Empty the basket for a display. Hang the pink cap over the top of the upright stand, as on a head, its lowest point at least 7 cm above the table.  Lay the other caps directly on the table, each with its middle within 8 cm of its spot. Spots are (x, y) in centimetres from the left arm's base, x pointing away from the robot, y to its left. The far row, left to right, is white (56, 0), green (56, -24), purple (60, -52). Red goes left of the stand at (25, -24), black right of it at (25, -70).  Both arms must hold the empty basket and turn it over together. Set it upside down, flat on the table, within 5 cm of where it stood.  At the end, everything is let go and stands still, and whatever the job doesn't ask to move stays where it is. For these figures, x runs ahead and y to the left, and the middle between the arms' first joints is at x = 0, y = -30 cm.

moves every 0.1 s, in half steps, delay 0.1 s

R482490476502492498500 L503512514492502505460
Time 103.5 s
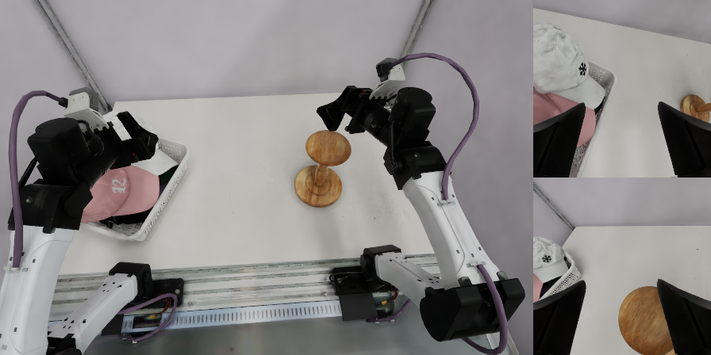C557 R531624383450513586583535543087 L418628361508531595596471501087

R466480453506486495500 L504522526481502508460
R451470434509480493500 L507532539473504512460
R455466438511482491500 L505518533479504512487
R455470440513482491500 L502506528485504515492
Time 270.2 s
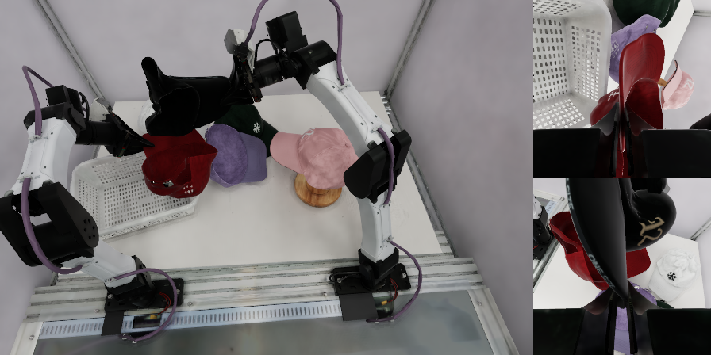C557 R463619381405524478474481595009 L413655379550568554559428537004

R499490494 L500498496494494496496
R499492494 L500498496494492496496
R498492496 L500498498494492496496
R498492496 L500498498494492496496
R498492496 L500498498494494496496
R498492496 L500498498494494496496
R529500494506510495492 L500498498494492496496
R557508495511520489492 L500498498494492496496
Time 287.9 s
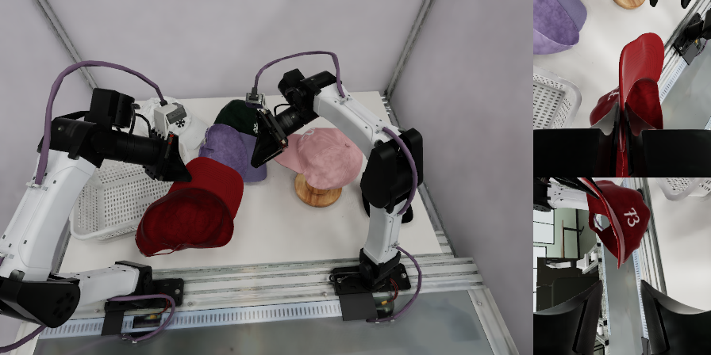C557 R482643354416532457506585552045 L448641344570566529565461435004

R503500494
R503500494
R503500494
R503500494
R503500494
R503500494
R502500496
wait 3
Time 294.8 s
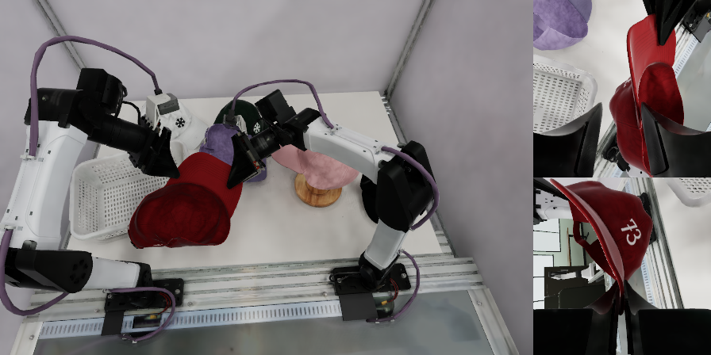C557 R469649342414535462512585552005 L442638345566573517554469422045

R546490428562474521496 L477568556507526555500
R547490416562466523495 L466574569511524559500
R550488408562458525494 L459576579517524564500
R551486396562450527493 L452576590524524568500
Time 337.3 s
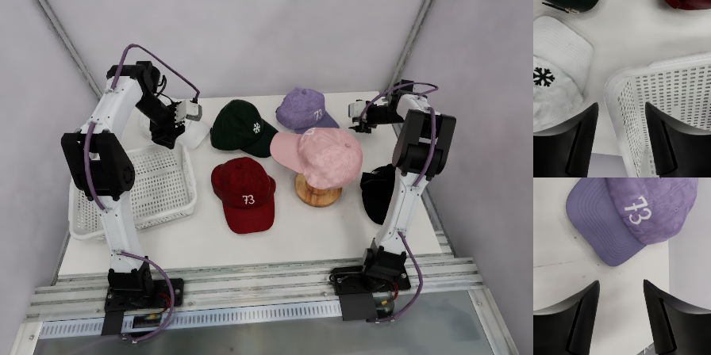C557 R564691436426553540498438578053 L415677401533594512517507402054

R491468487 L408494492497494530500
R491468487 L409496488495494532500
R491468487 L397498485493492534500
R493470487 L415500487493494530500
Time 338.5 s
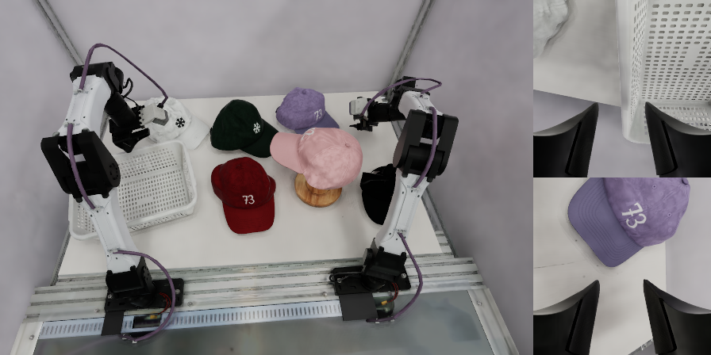C557 R563687434425554540498438579053 L385676397508599510531507405054

R494500497 L447498483490500519500
R496500498 L455496484490502517500
R496500498 L459496486490502517500
R496500498 L463496487492504517500
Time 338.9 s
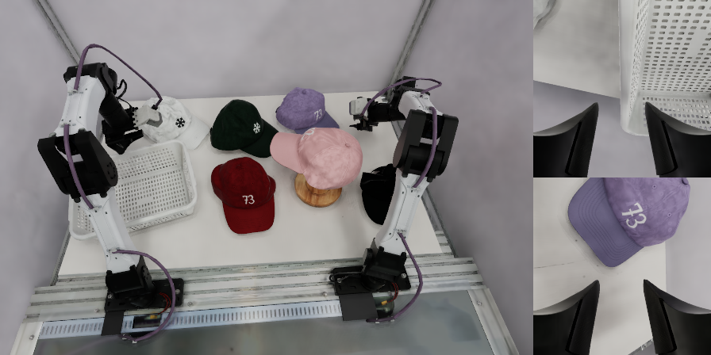C557 R563687434425554540497438579053 L380676395503600508533506406054

R494500497 L461496487492502517500
R496500498 L461498485492502517500
R496500498 L467498487493502515500
R496500498 L473498488493504513500
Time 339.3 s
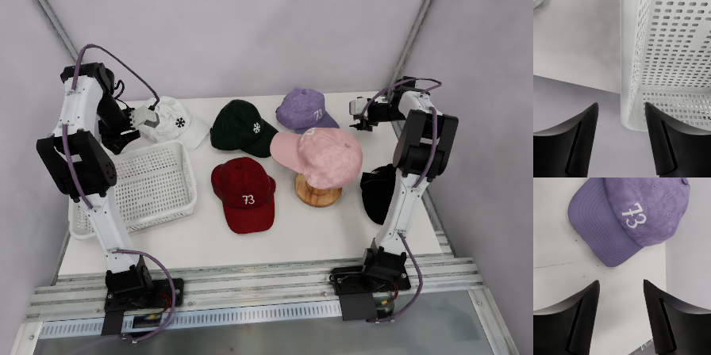C557 R563687434425554540497438579053 L377676395501600507534507406054

R496500498 L479498490493506511500
R496500498 L481498490493506511500
R496500498 L481498490493506511500
R496500498 L481498490493504511500
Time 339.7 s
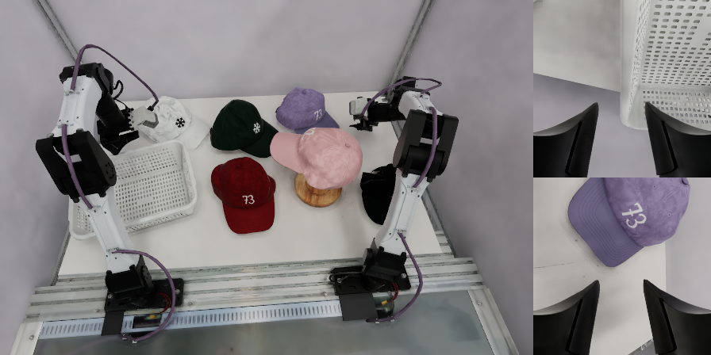C557 R563687434425554540497438579053 L376676394500600507534506406054

R496500498 L481498492493504511500
R496500500 L481498492493504511500
R496500500 L481498492495504512500
L481498492495504512500
L481498492495504512500
L481498492495504512500
L481498492495504512500
L481498492495504512500
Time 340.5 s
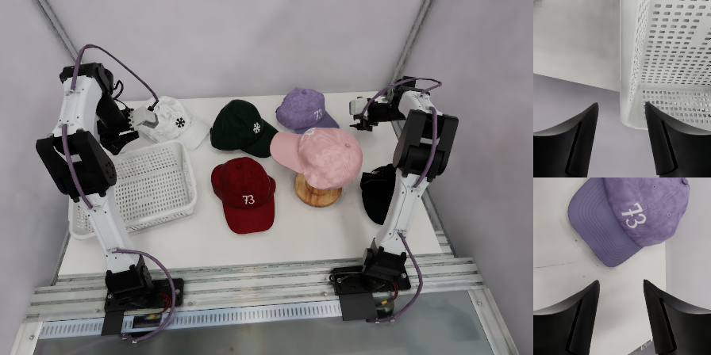C557 R563687434425554540497438579053 L376676394500600506534506406054

L485498493495504510500
L489500493496504506500
L495500494
L496500496
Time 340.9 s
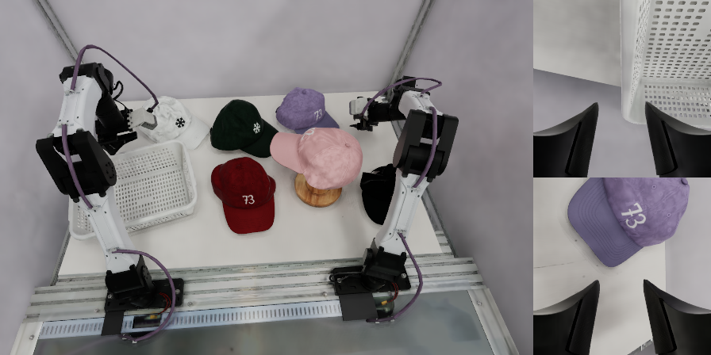C557 R563687434425553540497438579053 L374675394496600505533506406054

L498502496
L500502496
hold
hold
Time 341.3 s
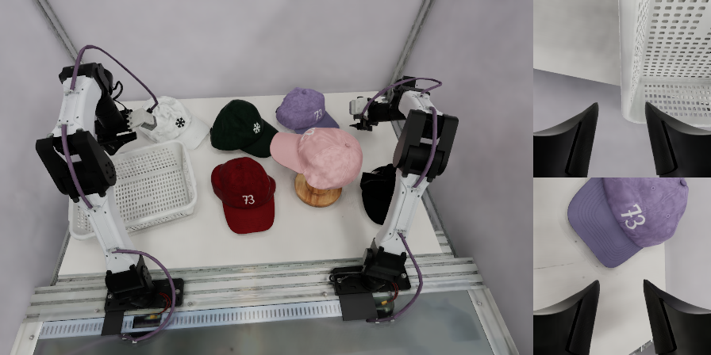C557 R563686434425553540498438578053 L374675394496600505532506406054

hold
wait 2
R484476499494502501487 L495516494
R470450499488504505487 L489530491
R458426498483506507490 L485546489
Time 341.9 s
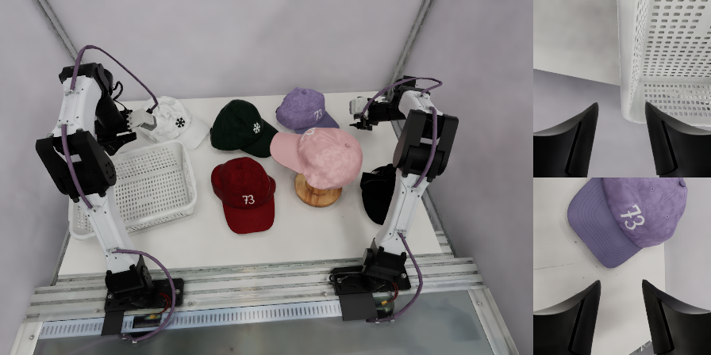C557 R563685434425553540498439579045 L374676393496600504532505405054

R456436496484504505500 L484534495
R447436485479504506500 L488522505510500503500
R448432475475506506500 L491512509514500503500
R446420473473508506500 L491516507512500503500
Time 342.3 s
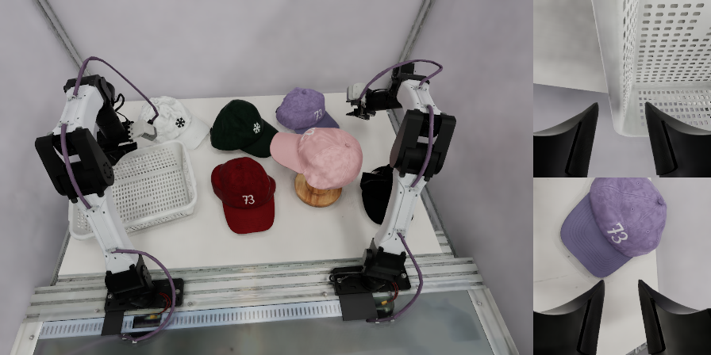C557 R557675435423552537502444583040 L372686390497600499532500405054

R456430476480506502500 L493504507512500503500
R453430468478508502500 L493500509514500503500
R451434462476508502500 L495502510514500503500
R445430457472510502500 L497508508512500503500
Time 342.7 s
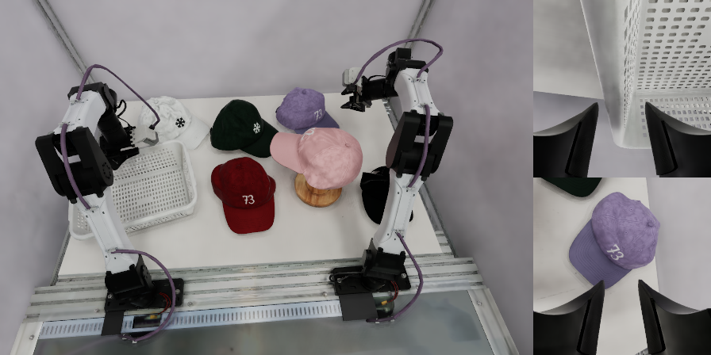C557 R551666433422552534505450587040 L372690390497600499532500405054

R455440466478508500500 L495500510512500501500
R449444462476510500500 L495488510512500501460
R446452455472512502500 L497482510512500503460
R438450453468514501500 L499482506510500501460
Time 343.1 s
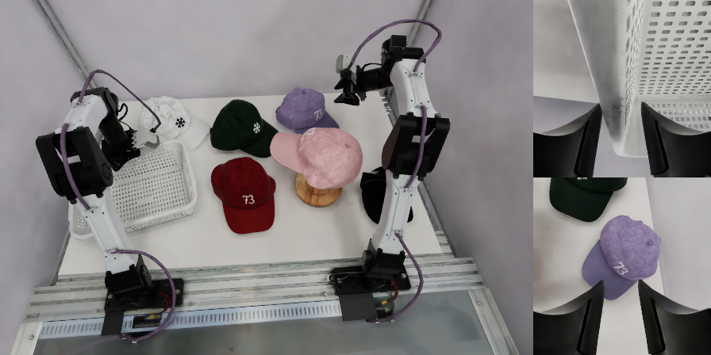C557 R542656429420552530509461592040 L371693390497600499532500405022

R447456461474512500500 L501482506510500501478
R441458463474514500500 L501482506510500501478
R439468463472516502500 L501482506510500501478
R427472460466516503500 L501482506510500501490
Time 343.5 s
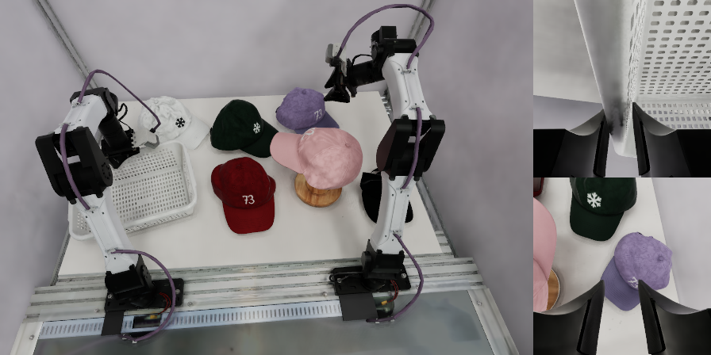C557 R533650424419552526512471595040 L371693390497600499532500405022

R442478469476514500500 L501482506510500501490
R438484473474516502500 L502478504510500501490
R438492475474518502500 L502474504510500501490
R426496476472518504500 L502474504508500501490
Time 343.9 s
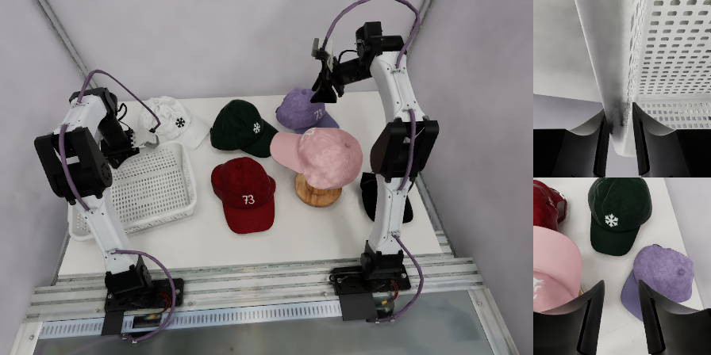C557 R522647419418553521517486598040 L371692389497600500532501405022

R412504474469518505500 L504470500508500501490
R410508478469518505500 L506462495508500501490
R411510480469520505500 L507454489508500501490
R442504493482518502500 L507460493506500501490
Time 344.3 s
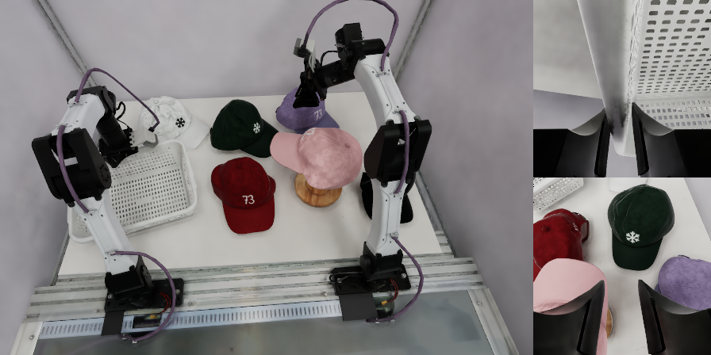C557 R509648413416552515521505598040 L371689388497600501532502405020

R443500489482518504500 L507464493
R439498485482520504500 L507472493504500500481
R424498477477520506500 L509470491504500500482
R435496484486516503500 L509472491504500500482
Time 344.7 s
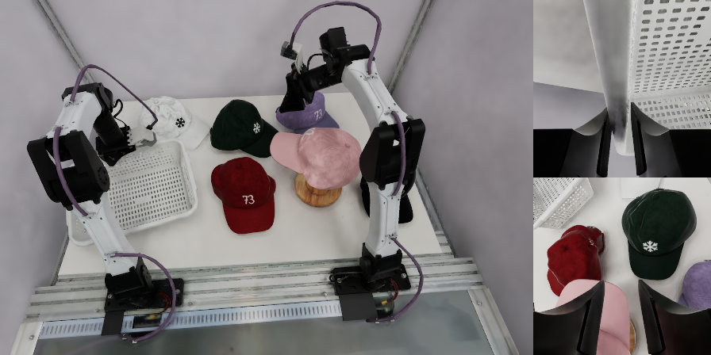C557 R499649409415551512526520595040 L372685386497600502532503405018

R433494482486516505500 L509470487
R437496481484518505500 L509470487
R428500472477518506500 L509470485504502500490
R439496481486514505500 L509476489
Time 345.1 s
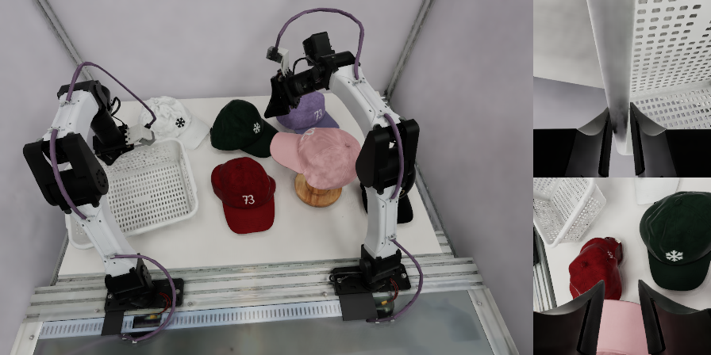C557 R489649404414550509528533590040 L373681384496600502532503405016

R438492479485514507500 L504480498502508500490
R438492477483516507500 L497484506502516500490
R429494466479518506500 L493484513502522500490
R440492475488514505500 L493484515502520500490
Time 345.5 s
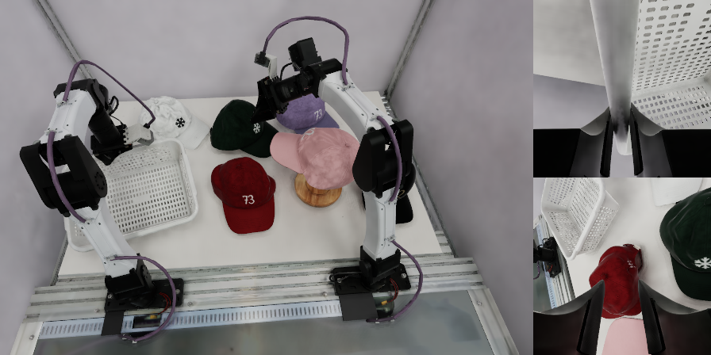C557 R480650398412548505529546584040 L373679382497600502530503405014

R438490473485514507500 L486484525504522500490
R438492473483516507500 L481488531504524500490
R431496466479518508500 L479492536504528500490
R417502457477516508500 L477502538502530498490
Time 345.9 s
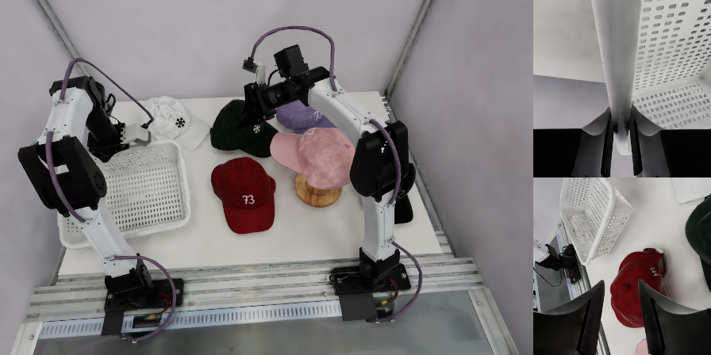C557 R471650391411545501530558576040 L372676383497600503521504402013

R413506458477518510500 L479508538500532498490
R413506466477520512500 L479508536500532498490
R439502485485518509500 L485508531500524498490
R439504491487518511500 L492506525500518498490
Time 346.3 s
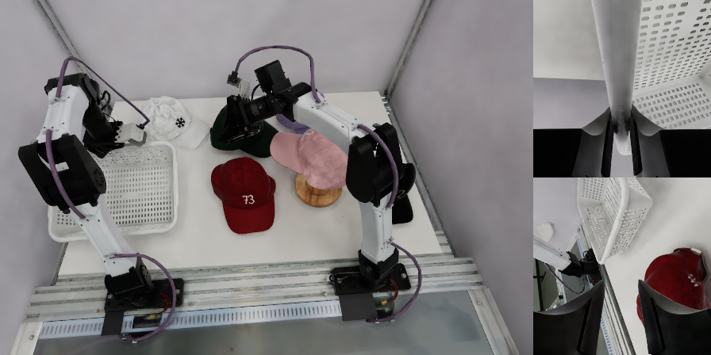C557 R458654380410543494531573561040 L368676387497600504508504400013

R434514492489520511500 L496506520500510498490
R421534485483520511500 L498506518502508498490
R429532486487516509500 L499506516
R429538490487516509500 L499506516
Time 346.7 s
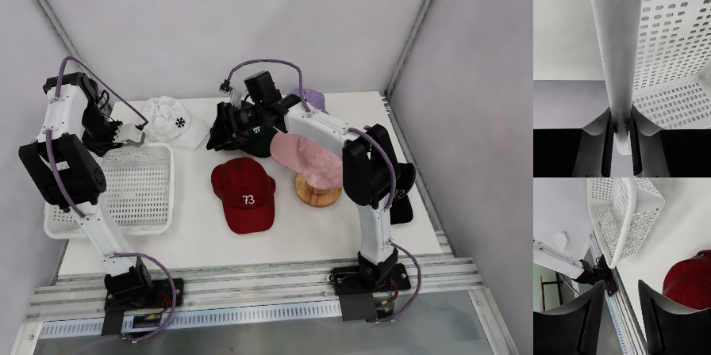C557 R451655376408539494530579553040 L368676388497600504505504400013

R430554496485520509500 L499506516
R428574494481520508500 L499506516
R434572494483518507500 L499506514
R440560493487518507500 L499506514
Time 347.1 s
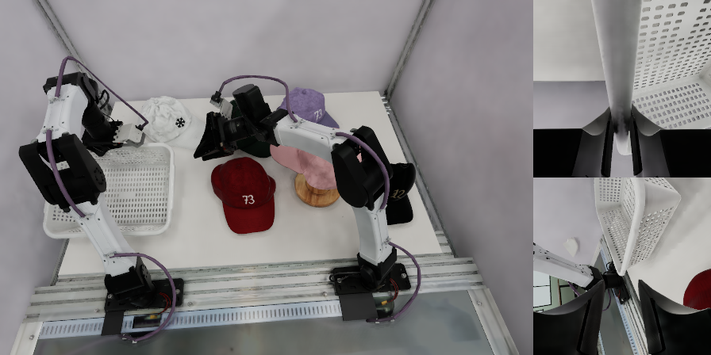C557 R443660372407536493529585544040 L368677388498600504503504400013

R448542498491518509500 L499506512
R456534498495518510500 L499506512
R458536496495516508500 L499506512
R464538499496514506500 L499506512
